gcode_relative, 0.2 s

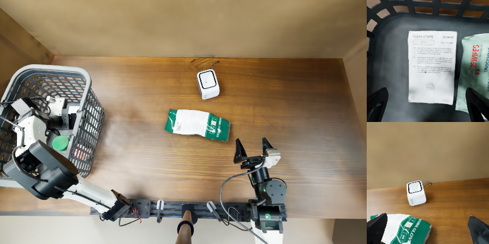R 245 -227 193, 99 13 -3, 12 -98 -18, 102. L 351 538 87, 43 5 -90, 3 -100 -5, 89. Camera 55 7 898, 35 2 -94, 3 -100 -1

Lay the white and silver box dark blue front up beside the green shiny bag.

T2 G91 G1 X1.6 Y0.6 Z-10.8 A-0.1 B0.0 C0.0 S90.2
